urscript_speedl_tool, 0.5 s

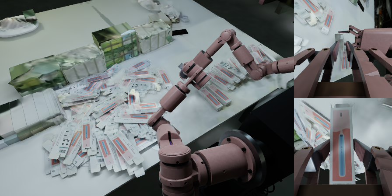R 247 829 862, -49 87 -3, 68 36 -64, 50. L 226 723 777, 20 73 66, 69 -58 44, 19. Camera 962, 0 77 64, 100 0 0

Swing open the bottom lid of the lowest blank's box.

speedl(in_tool([0.000, 0.000, 0.000, 0.00, 0.00, 0.00]), a=5) # right
rq_move(140) # right
speedl(in_tool([0.002, 0.000, 0.004, 0.00, 0.01, 0.03]), a=5) # left
rq_move(255) # left
